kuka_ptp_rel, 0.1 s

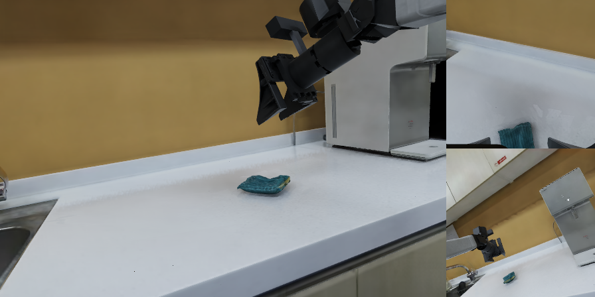R joints 12 120 117 -22 -9 -4, 585 148 163, 84 34 -42, 37 -93 -1, 74. Camera 103 449 211, 92 -35 -18, -37 -92 -10

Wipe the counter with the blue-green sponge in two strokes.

PTP_REL {A1 0.02, A2 -0.05, A3 0.00, A4 -0.07, A5 0.02, A6 0.01}
GRIP(73.9)
